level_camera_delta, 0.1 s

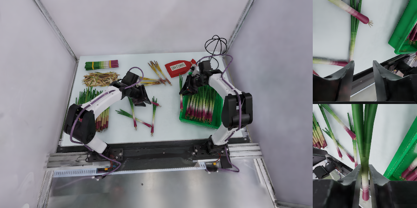R 148 835 502, -63 75 20, 76 65 -6, 13. L -63 840 436, 50 84 23, 83 -53 13, 34. Camera 963, -1 89 45, 100 1 0

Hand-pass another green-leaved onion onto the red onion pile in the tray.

R554498493495507469498 L453500493496496530499
